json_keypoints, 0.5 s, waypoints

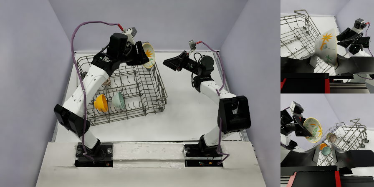R 391 -91 319, 45 88 17, 73 -25 -64, 42. L 374 34 359, 65 -60 -47, -35 -78 51, 52. Camera -172 46 966, 50 0 -87, -1 -100 0
{"right": {"points": [337.1, -196.1, 298.8, 368.5, -83.2, 339.0, 413.6, -98.7, 299.7]}, "left": {"points": [295.8, 105.3, 414.8, 361.3, 5.3, 377.2, 386.5, 61.8, 340.0]}}

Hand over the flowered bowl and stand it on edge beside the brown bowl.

{"right": {"points": [316.0, -258.3, 297.3, 345.3, -144.7, 338.0, 392.0, -160.2, 298.5]}, "left": {"points": [328.4, 146.4, 403.1, 404.7, 95.9, 323.9, 408.9, 125.3, 315.3]}}
